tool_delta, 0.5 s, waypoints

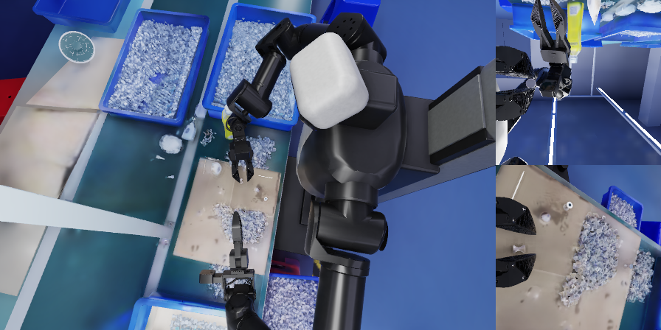R -19 981 253, 7 80 -60, -99 -2 -14, 27. L -39 829 95, -8 -24 97, -4 -97 -24, 13. Camera 1047, 0 95 30, 100 0 0

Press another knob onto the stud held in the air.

R475508503504487497500 L500500500500500500487
